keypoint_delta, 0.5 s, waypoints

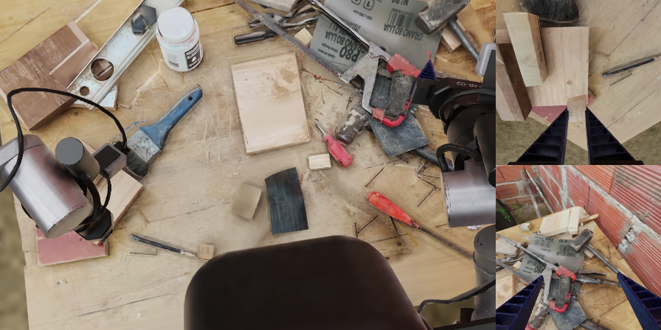R 324 870 332, 12 57 81, 99 1 -15, 103. L -262 1023 125, 0 100 0, 81 0 -59, 24. Camera 1117, 0 98 21, 100 0 0

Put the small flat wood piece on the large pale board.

R500500500500499500500500500 L493503499482499515520499486
